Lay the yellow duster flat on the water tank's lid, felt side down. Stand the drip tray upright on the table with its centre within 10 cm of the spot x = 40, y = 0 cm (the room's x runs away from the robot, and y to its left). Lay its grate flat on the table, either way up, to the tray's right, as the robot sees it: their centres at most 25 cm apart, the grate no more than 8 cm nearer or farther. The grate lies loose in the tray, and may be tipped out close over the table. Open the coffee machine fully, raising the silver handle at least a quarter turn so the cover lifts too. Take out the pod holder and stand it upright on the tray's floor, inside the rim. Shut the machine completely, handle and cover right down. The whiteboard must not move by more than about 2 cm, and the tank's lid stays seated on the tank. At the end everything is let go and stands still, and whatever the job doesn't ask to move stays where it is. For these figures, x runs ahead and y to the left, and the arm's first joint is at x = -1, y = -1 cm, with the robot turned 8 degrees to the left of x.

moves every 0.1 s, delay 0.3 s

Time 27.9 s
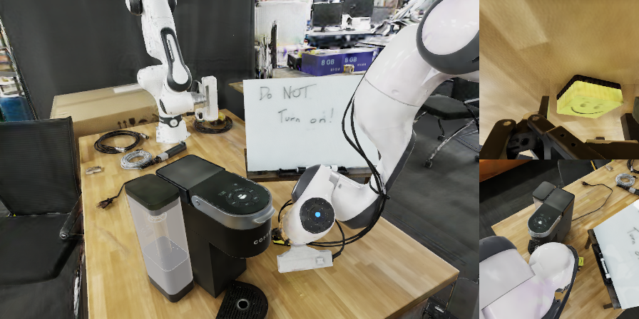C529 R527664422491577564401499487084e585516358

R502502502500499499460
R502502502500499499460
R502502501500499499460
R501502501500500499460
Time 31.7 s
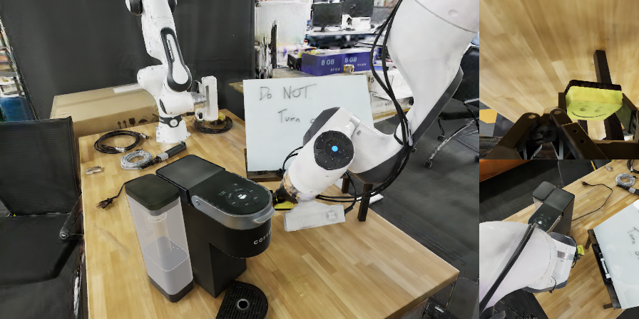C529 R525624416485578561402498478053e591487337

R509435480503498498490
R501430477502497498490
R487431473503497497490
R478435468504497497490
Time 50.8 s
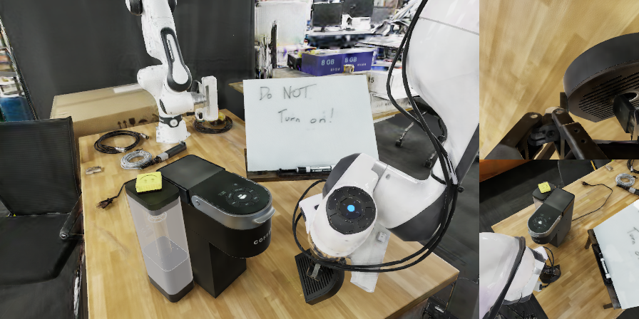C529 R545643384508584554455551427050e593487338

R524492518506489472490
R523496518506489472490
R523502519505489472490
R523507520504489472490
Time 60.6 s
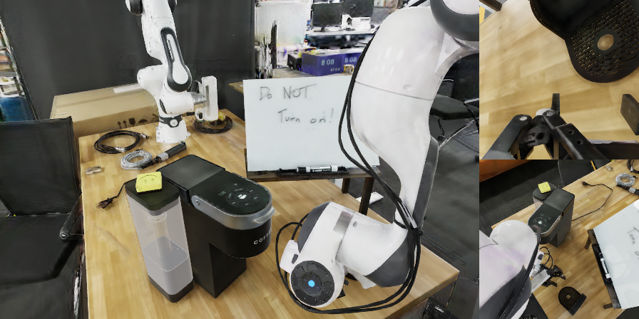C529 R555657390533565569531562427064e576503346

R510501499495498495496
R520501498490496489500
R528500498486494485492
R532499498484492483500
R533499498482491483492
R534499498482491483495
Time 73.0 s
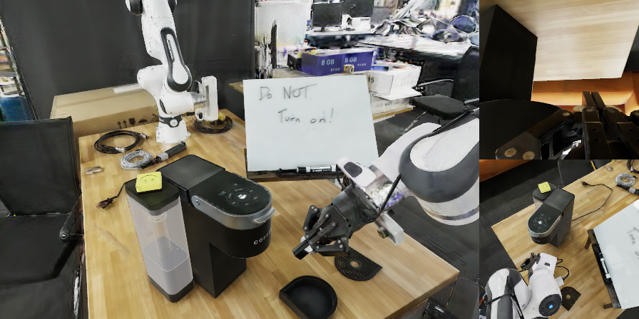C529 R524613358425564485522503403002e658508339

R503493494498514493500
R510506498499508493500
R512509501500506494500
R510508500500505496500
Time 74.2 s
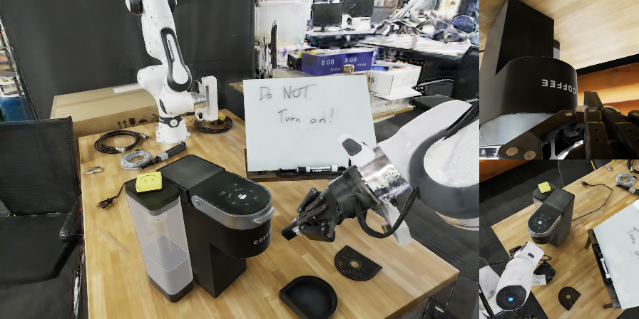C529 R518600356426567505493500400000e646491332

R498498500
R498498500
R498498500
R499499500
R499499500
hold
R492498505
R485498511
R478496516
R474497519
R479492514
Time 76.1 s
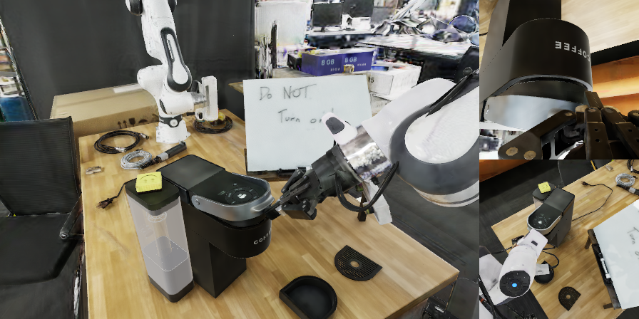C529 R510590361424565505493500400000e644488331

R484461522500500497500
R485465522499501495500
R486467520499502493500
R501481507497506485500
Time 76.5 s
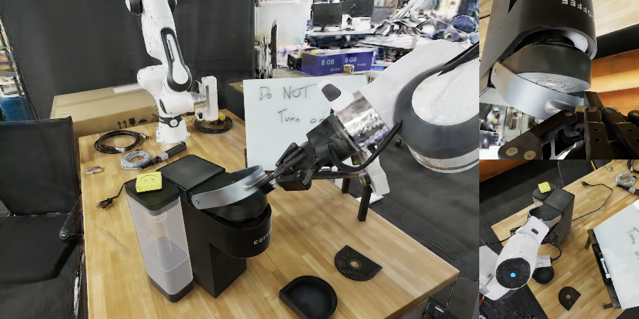C529 R507576364424564505493500400000e647485323

R516493495496510479500
R520513494496513474500e465464444
R518529499496515471500
R510540506497514472500
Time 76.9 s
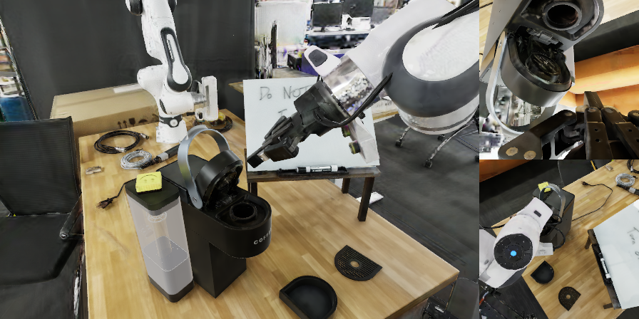C529 R504563365427569505490497401000e644481316

R503539513497513475500
R499534518499511478500
R499523519500508484500
R499517519500506486500
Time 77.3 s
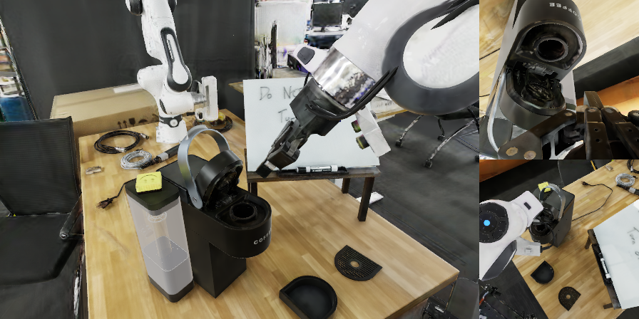C529 R507569361444582508478494403000e637473304

R500513517500505488500
R500511515500505489500
R499510514500505490500
R499509513500504490500
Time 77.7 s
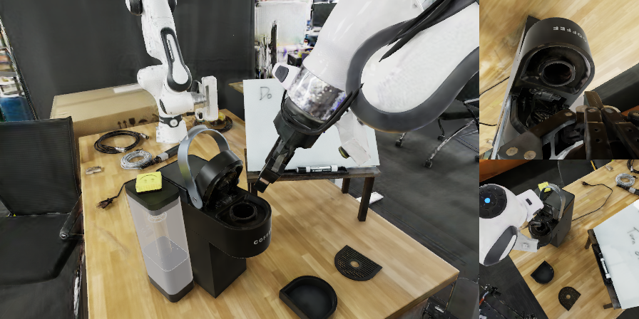C529 R506577363457590510470496405000e624469302

R499509513500504491500
R498509513499504491500
R498506512500504493500
R498503510500503494500
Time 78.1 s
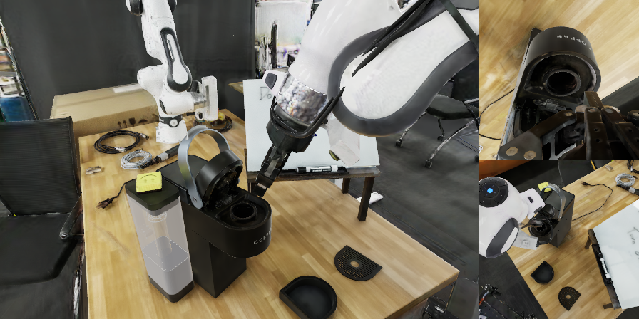C529 R506580364464593511466498406000e618468302

R498500508500502496500
R499499508500501497500
R500498508
R500497507
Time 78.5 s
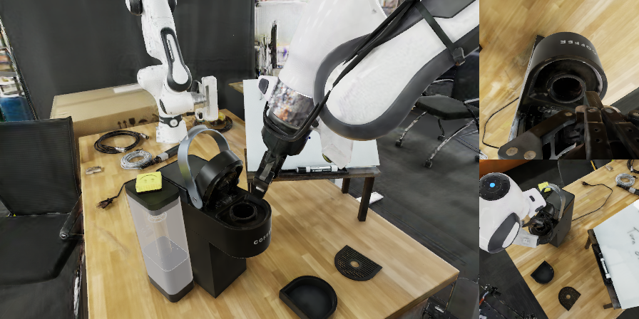C529 R506583365469594511464499407000e613468301

R500498507
R500499506
R501500504
R501501502
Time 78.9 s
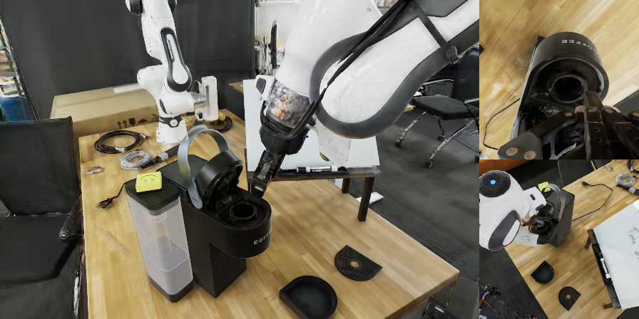C529 R506582366470595511463499407000e612468301

hold
hold
hold
hold
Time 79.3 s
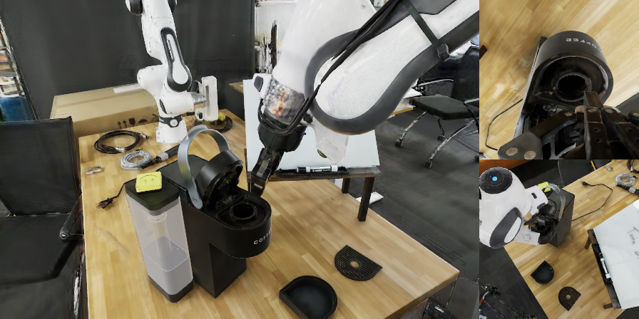C529 R506582367471595512463500407000e611468301

hold
R493511505
R486523511
R484526515
R482531519503498499500
R483531520505498498500
R485530519505498498500
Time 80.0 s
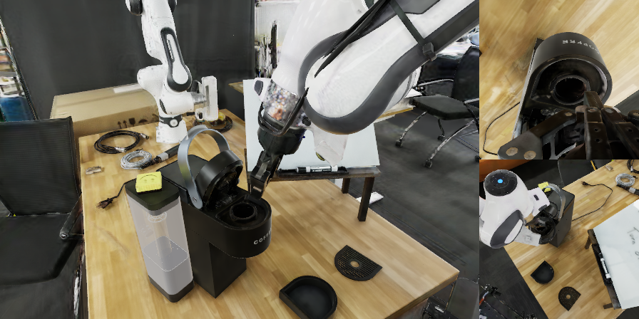C529 R504585367470595508462496408000e607468301

R489522517505499498500
R493520515505499499500
R495517512505499500500
R496516510504499500500
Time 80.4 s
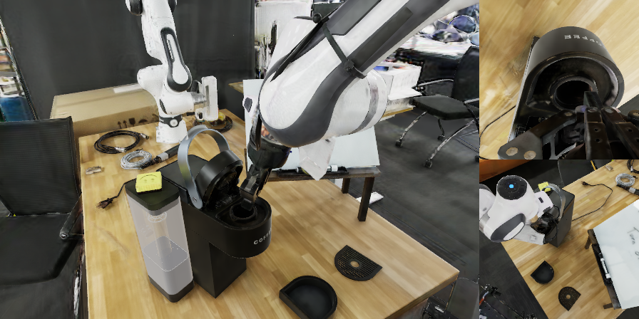C529 R500593369471595508462496408000e593469299

R498514509504499500500
R499513509503499500500
R500512508503499500500
R501513507
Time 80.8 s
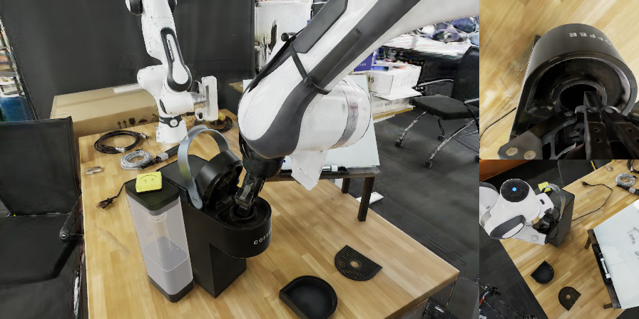C529 R498598371471595509462497408000e585471297

R502514506
R502512506
R502508505
R502506505
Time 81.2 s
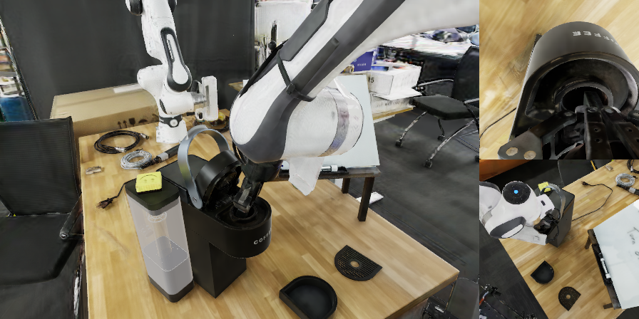C529 R497600372471595509462497407000e581472297

R502504505
R502503504
R502502504502499500540
R502502504502499500540
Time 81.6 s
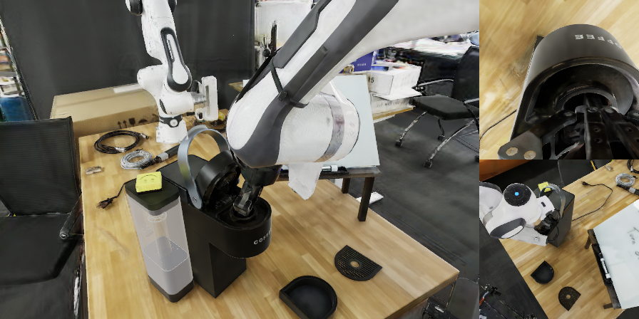C529 R497602372471595510462498407000e579473297

R502501503501499500540
R500501499500499500540
R501501499500500500540
R501501499500500500540
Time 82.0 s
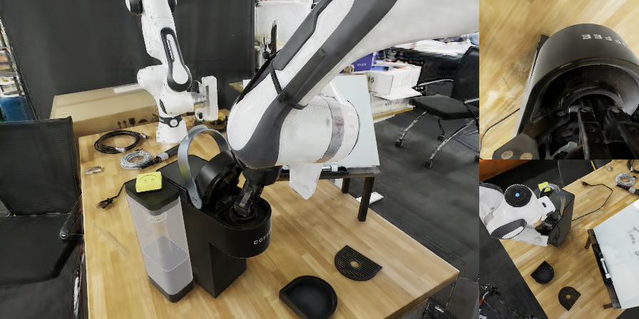C529 R498603373471595511463499407011e579473297

R501501499500500499540
R501501499500500499540
R501501499500500499540
R501501499500500499540
R501501499500500499540
R501501499500500499540
R501501499500500499540
R501501499500500500540
R501501499500500500540
R501501499500500500540
R501501499500500500540
R501501499500500500540
R501501499500500500540
R501501499500500500540
R501501499500500500540
R501501499500500500540
R501501499500500500540
R501491499500500500540
R500481499500500500540
R501469498500501500540
R501457497499501501540
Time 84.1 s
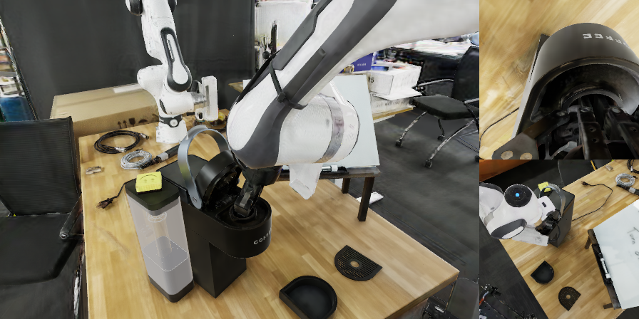C529 R498603373471595511464500407011e579473297

R503451495497502503540
R507448492496502504540
R519458482495502504540
R530470472495501504540
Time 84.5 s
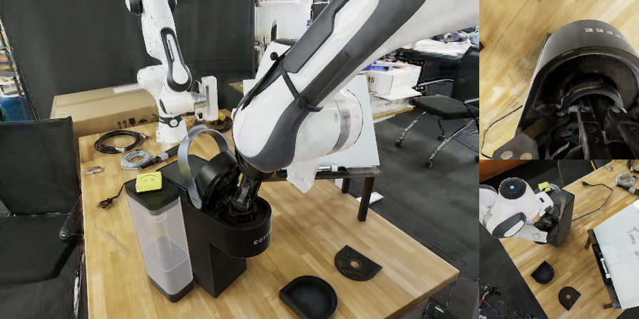C529 R497598374474596514465505407011e583472297

R540484465495499504540
R545492463495496504540
R545495464495495504540e582504512
R544499468496491504540e577507511
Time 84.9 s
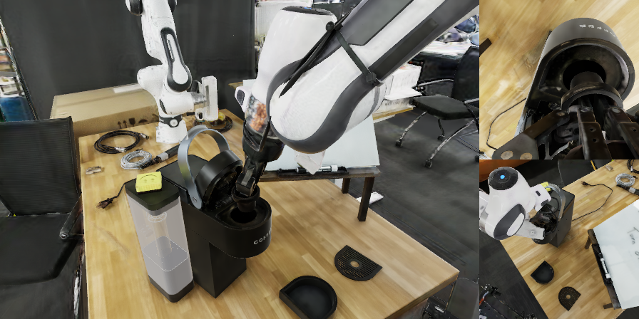C529 R501589371474595515464505407011e598469300

R543503471496488504540
R544508473496485504540
R540517480496483504540
R535525486497481504540
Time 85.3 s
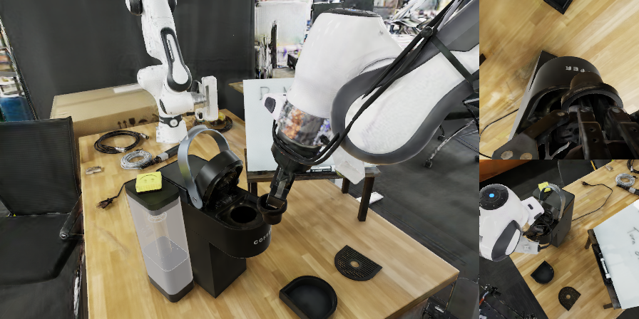C529 R513590363474596512471504404011e615468303

R529530491498481504540
R521536495498481504540
R515539497499481503540
R511543501499481503540
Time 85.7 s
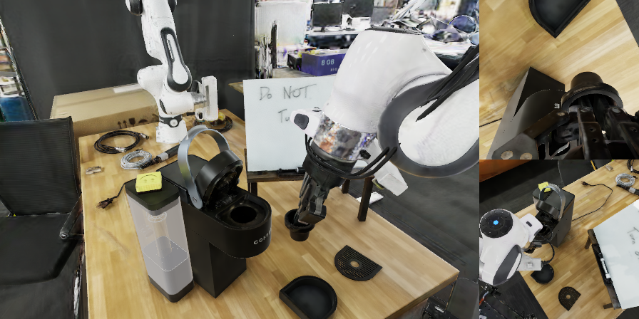C529 R526597358472596505486501401011e627471306

R507533502500486502540e488508530
R507536505500487501540
R507538508500486500540
R508544510501484500540
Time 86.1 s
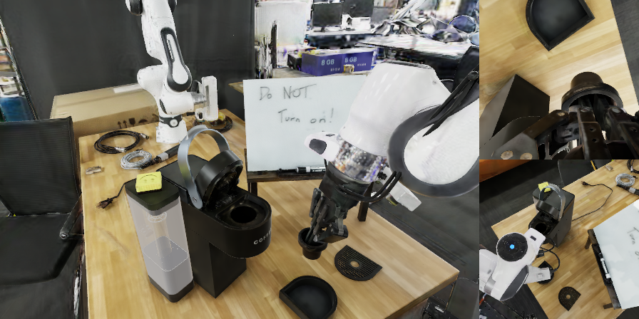C529 R532608357469595498504499400011e627473313

R506535510501487499540
R504536510500486500540
R503539510500485500540
R503544509498484501540
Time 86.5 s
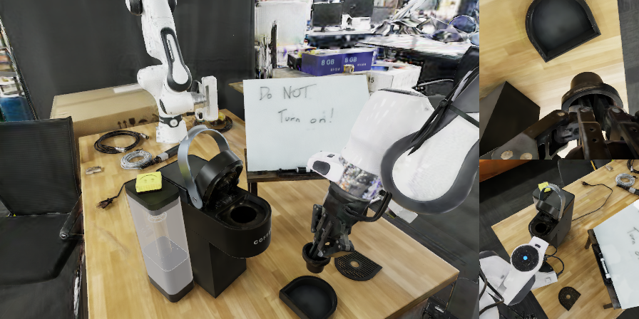C529 R535620358469595494517500401011e622476323

R501540505497487501540
R499538503496488502540
R497535503496489502540
R497533503496490502540
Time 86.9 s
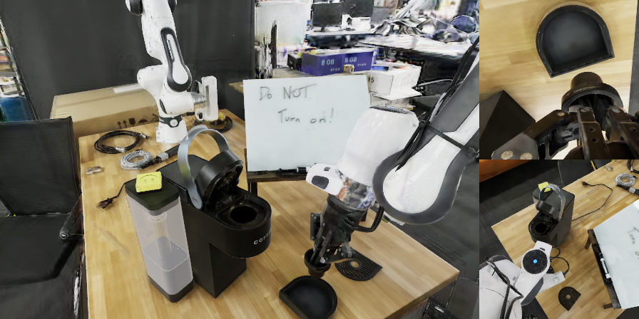C529 R537630363472596493531502405011e617481332

R497531502496491501540
R498529500496492501540
R499526498496493500540
R500524497496494500540
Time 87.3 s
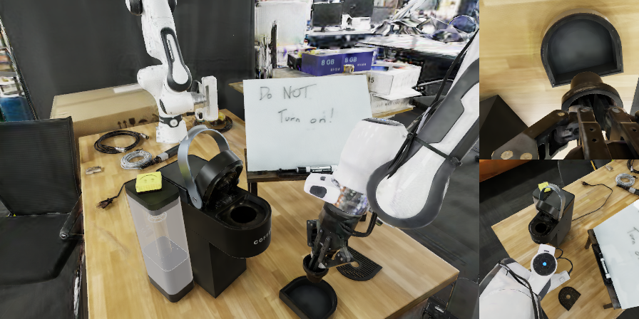C529 R537636366471595490539502408011e617486339

R501523496497494499540
R502523496497494499540
R503523495497494498540
R503521494496495499540
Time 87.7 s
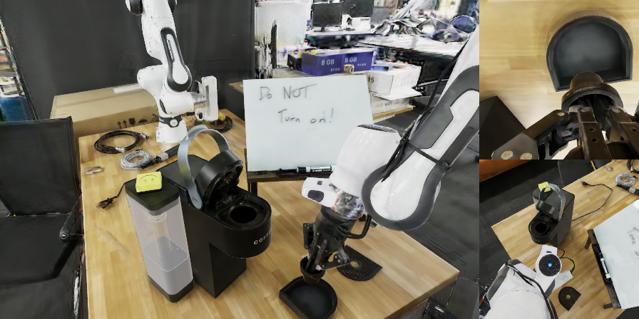C529 R536640368470595489543503410011e617490344

R503519493496496499540
R503517492496497498540
R504516492496498498540
R504515492496498498540
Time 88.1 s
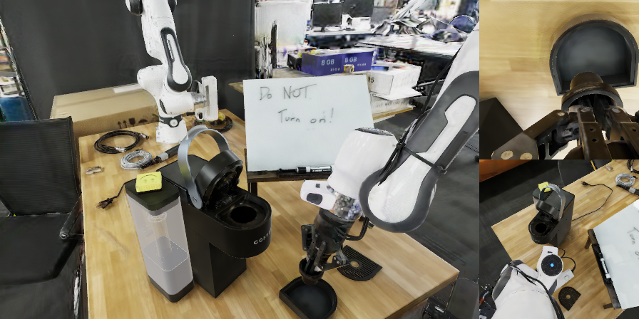C529 R536642369471595488546503411011e616492346

R504514491496498498540
R503512492497498498540
R502509495498498499540
R501505498499499499540
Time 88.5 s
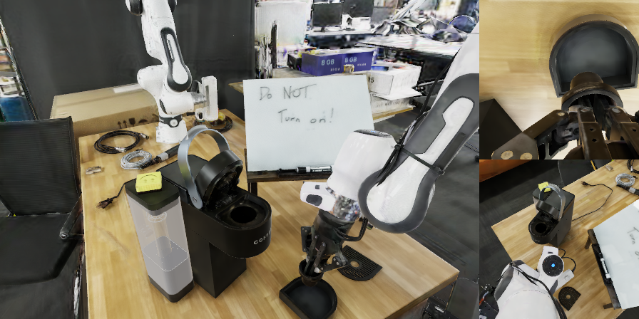C529 R536643369471595487546502411011e616493347

R501501500500500500540
R501499501500500500540
R501498501500500500540
R501498500500500500540
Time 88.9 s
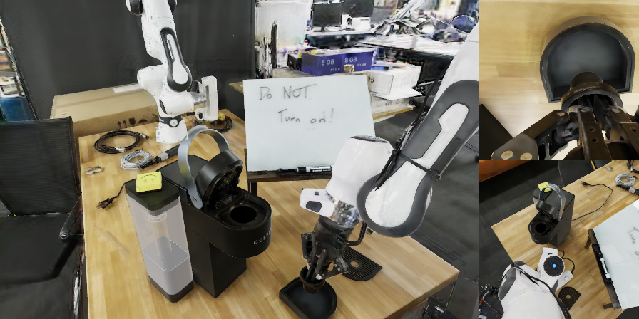C529 R537646367472595484548499412011e616495349

R501498500500500500540
R501498499500500500540
R501498499500500500540
R501498499500500500540
R501498499500500500540
R501498499500500500540
R501508499500500500540
R502517499500500500540
R502523499500500500540
R499526499500501500540
R495524501501501501540
R493521502501501502540
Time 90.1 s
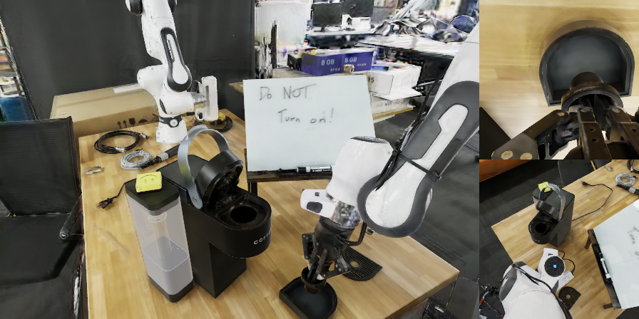C529 R539648367474595484549498413011e615496350

R492518503501502502540
R493516503501502502540
R493515503501502502540
R493514503501502502540
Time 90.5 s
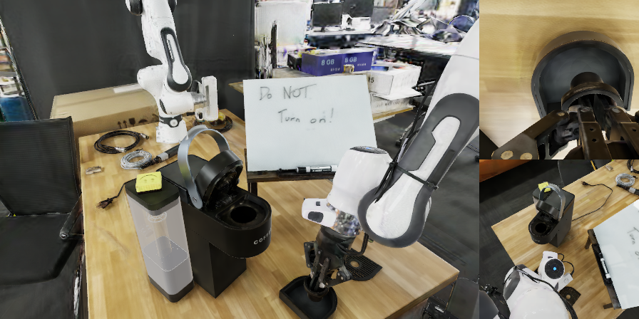C529 R539653366474595483549498413011e613499352

R493514503501502502540
R493512503501502501540
R494510503501502501540
R494507503501502501495
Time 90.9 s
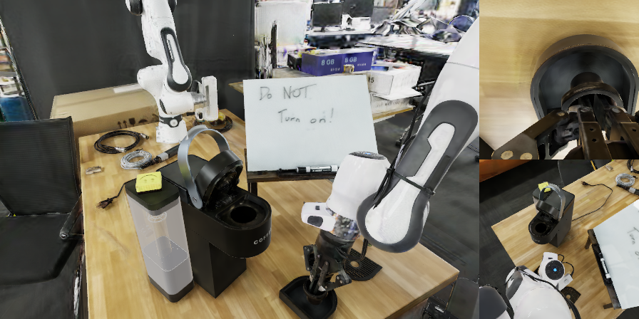C529 R539656366474595483549498413011e612501353

R494506503501502502495
R494505502501503502495
R495506502501503502490
R495505501
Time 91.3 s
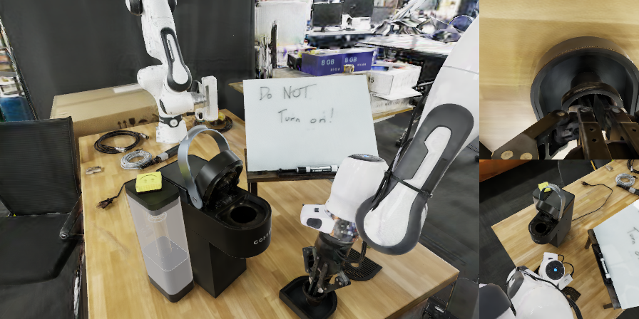C529 R539657366474595483550498413011e611502354

R496504500
R497502501
R499500501500500500505
R500499501500500500505
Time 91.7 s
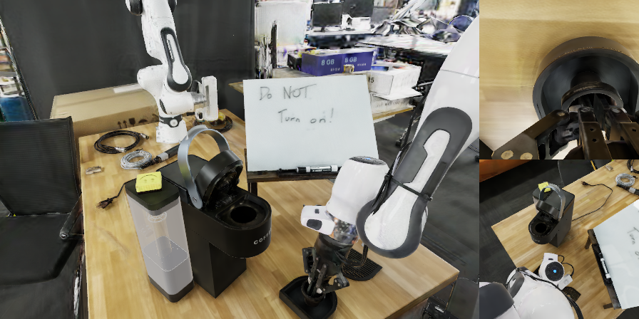C529 R538658367473595484548499412006e610503355

hold
hold
hold
hold
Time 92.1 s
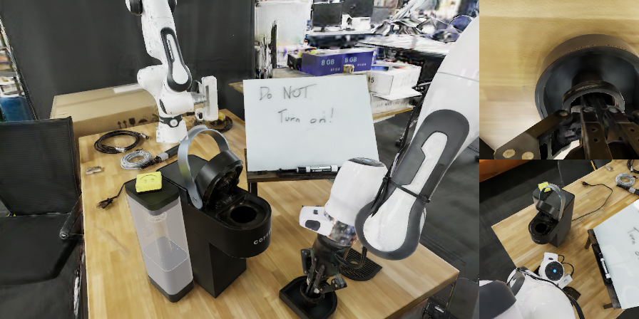C529 R537659367472595484548500412007e610504356

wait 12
R502500498
R502500499
R502500499
hold
hold
hold
hold
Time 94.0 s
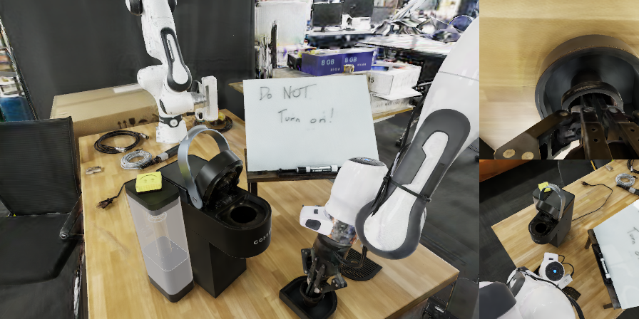C529 R537659367472595484547499412007e611504355

hold
R501486501
R502473501
R498457498501503499500
R495446494501506498500
R487439485501511496500
R481435479501515494500
R480432480501518493500
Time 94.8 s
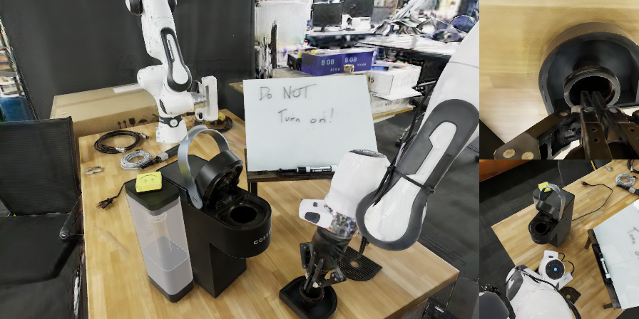C529 R535652367470594484547500412007e614500352

R482430484501520493500
R489428495501521493500
R495429503502521493500
R499432510502521493500
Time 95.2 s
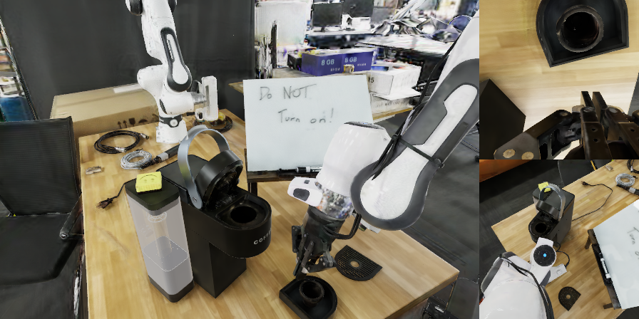C529 R527633361469594486536498407007e615487341

R502452511502516494500
R499451513501517495500
R495444516500518496500
R489432521500520498500
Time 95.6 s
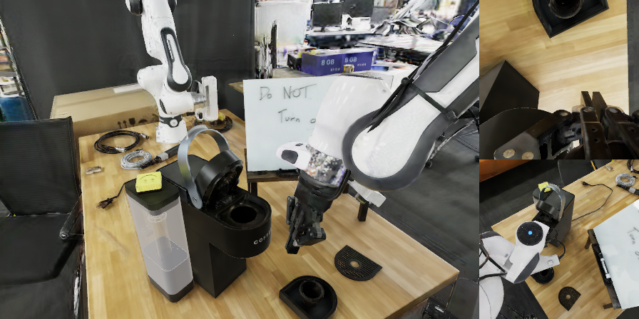C529 R522612360472596491519497402007e618475323

R485422526501520499500
R483416528501520500500
R486435522501515501500
R484434522500516502500
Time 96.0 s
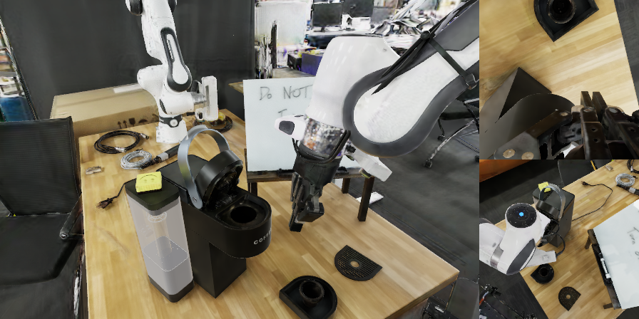C529 R523598362478597496503496400007e621471312

R483431522500517501500
R475424527501520501500
R467419531501521500500
R472438525501516501500
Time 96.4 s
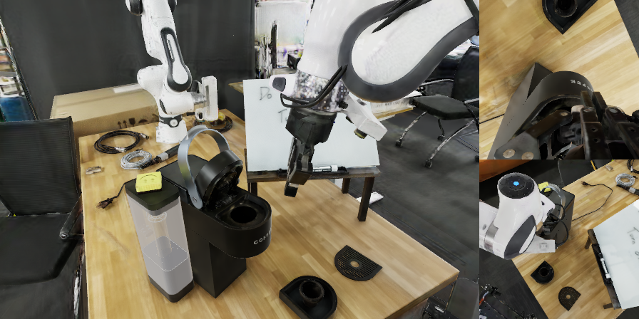C529 R521581367480598499488497401007e626471308

R463446527501517500500e466494500
R453451530500520499500e445493497
R444458532500520499500
R439464534501518498500
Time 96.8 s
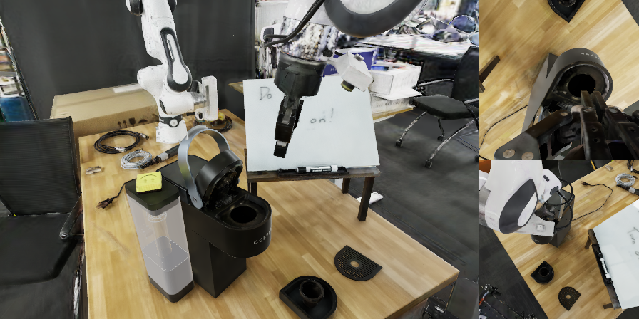C529 R516563373482598503471498404007e624470306

R439471534502517498500
R453478529504512498500
R453480529505511498500
R451481529504510498500
